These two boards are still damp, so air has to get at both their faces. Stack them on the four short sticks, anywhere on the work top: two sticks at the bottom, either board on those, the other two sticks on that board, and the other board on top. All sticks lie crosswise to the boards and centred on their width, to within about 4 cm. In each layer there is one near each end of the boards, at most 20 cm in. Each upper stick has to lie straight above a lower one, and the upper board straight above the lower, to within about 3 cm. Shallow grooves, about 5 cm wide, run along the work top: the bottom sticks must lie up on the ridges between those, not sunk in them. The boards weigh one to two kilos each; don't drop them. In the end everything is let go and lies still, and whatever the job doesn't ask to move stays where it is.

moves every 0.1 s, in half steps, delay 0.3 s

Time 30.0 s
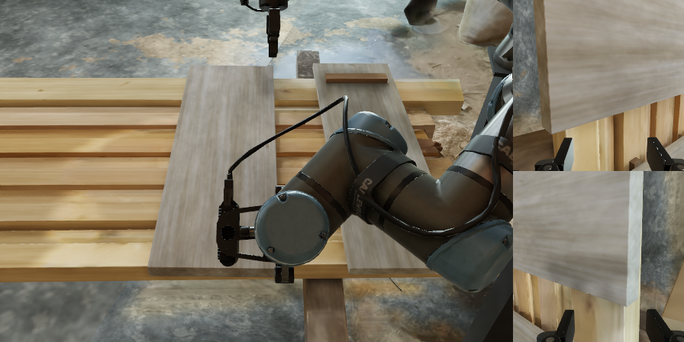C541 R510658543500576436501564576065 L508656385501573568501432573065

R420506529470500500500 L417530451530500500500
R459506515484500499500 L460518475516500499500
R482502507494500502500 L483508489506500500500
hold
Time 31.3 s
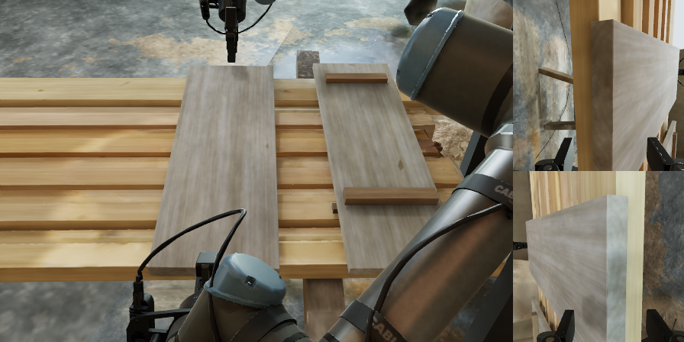C541 R485662547499552415500585552065 L483667375501548588500412548065

R500520474 L500512528
R501516480 L499510522
R501510490500502500460 L499504512500502500460
R502508496500502500460 L500502506500502500460
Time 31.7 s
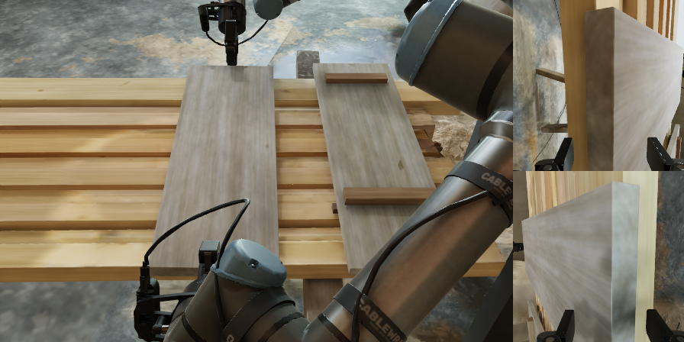C541 R485667539499552415500585552065 L483671383501548588500412548065

R500504500500500498460 L500500502500502500460
R500500500500500500460 L500502502500500500460
R498496496498500500460 L498502504502500500464
R500498496498500500460 L498500504502500500464
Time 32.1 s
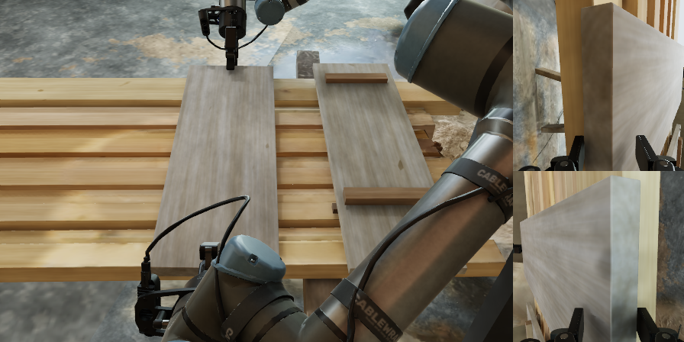C541 R485669537498552415501585552044 L483671385502548587501412548042

R500476496500498500460 L498480504502500500464
R498458496 L500462504
R498440496 L500442504
R498434494 L496434502
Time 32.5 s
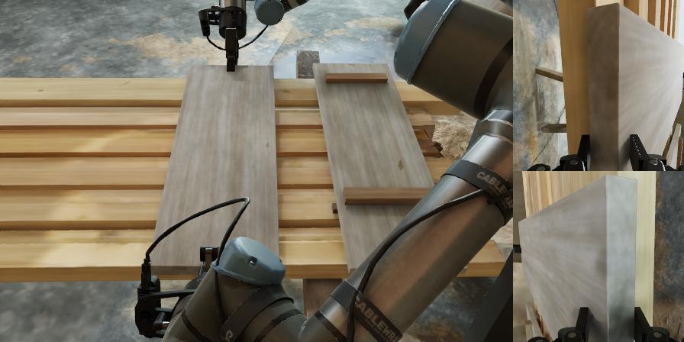C541 R485669537499552415502585552040 L483672385502548588501412548036

R498436494 L496438504
R498440494 L496442504
R498460496 L498464504
R498478496 L498482504
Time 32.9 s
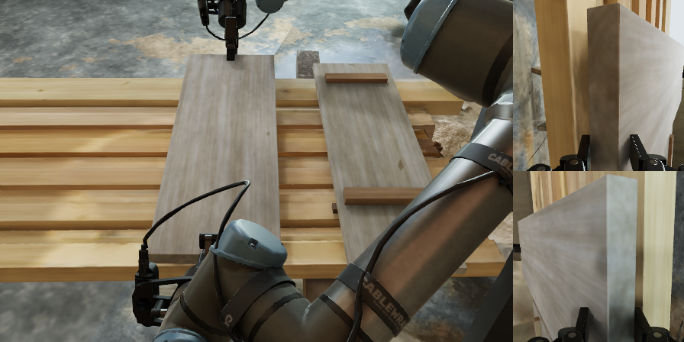C541 R485660538499552415501585552040 L483663385502548588501412548036

R498492496 L498496504
R498494496 L498496504
R498494496 L498496504
R498494496 L498496504
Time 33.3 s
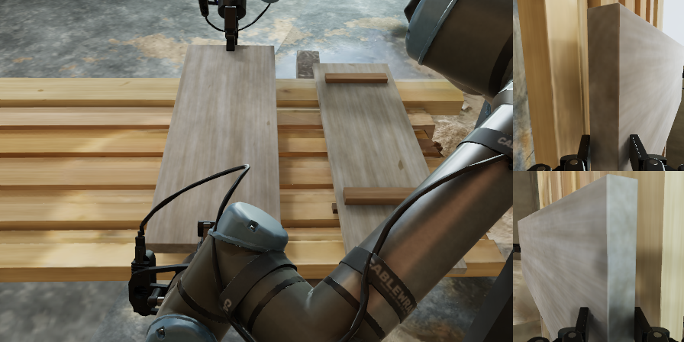C541 R485655537499553415501585553040 L483657385502548588501412548036

R498494496 L498496504
R498494496 L498496504
R498494496 L498496504
R498494496 L498496504
R498494496 L498496504
R498494496 L498496504
R498494496 L498496504
R526486496 L528490504
R556480498 L558482506
R596474498 L600476506
R610472499 L616476507
R624474500 L630480506
R622478500 L630484508
R624482500 L630488508500498500490
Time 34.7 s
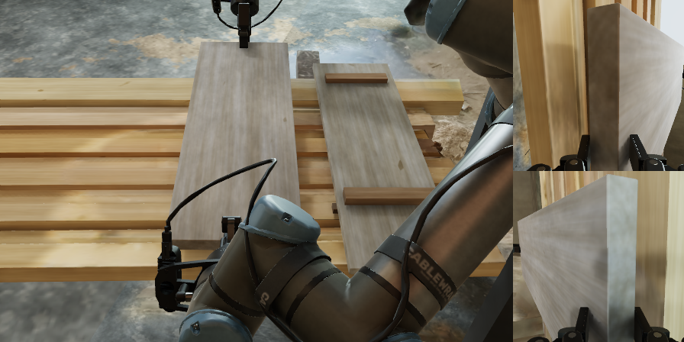C541 R497652538499553415501585553040 L495655385502548588501412548036

R624484500 L630488508
R626484500 L630490506
R624486500498498502490 L630492506
R624490500 L632496508
